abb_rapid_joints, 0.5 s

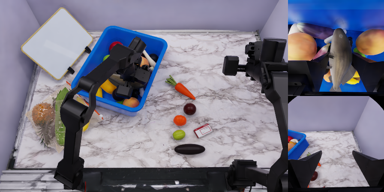R joints -2 70 74 -44 0 1, 354 -314 281, 77 -3 -63, -4 -100 0, 86. L joints -29 119 102 -63 -3 76, 390 99 86, 18 -4 -98, -95 25 -18, 53. Camera -165 41 948, 49 0 -87, 1 -100 0
T_ROB_R: MoveAbsJ [-1.6,69.6,74.2,-43.6,0.3,0.7], vmax, fine, tool0;
T_ROB_R: g_MoveTo 86.0;
T_ROB_L: MoveAbsJ [-29.1,118.6,101.8,-63.0,-2.8,76.2], vmax, fine, tool0;
T_ROB_L: g_MoveTo 52.9;

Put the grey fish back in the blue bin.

T_ROB_L: MoveAbsJ [-29.1,118.5,102.3,-63.7,-2.8,76.2], vmax, fine, tool0;
T_ROB_L: g_MoveTo 72.0;
